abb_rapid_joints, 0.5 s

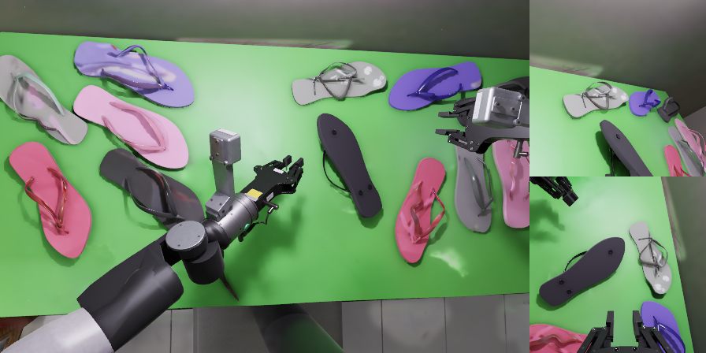R joints 65 66 -72 -104 24 36 58, 430 -192 262, 18 40 -90, 98 -18 12, 21. L joints -20 53 72 -104 -87 -5 3, 377 38 123, 57 -69 -44, -34 -69 64, 21. Camera 302 203 848, 7 -15 -99, -1 -99 15
T_ROB_R: MoveAbsJ [65.3,66.0,-71.6,-103.5,24.1,36.5,58.0], vmax, fine, tool0;
T_ROB_R: g_MoveTo 20.5;
T_ROB_L: MoveAbsJ [-20.4,52.6,72.0,-104.1,-87.1,-5.2,3.2], vmax, fine, tool0;
T_ROB_L: g_MoveTo 20.7;

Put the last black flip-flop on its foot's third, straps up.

T_ROB_R: MoveAbsJ [64.2,71.7,-69.5,-103.5,30.5,31.0,61.2], vmax, fine, tool0;
T_ROB_R: g_MoveTo 22.2;
T_ROB_L: MoveAbsJ [-10.7,41.6,68.9,-98.8,-92.4,-19.5,4.4], vmax, fine, tool0;
T_ROB_L: g_MoveTo 21.5;
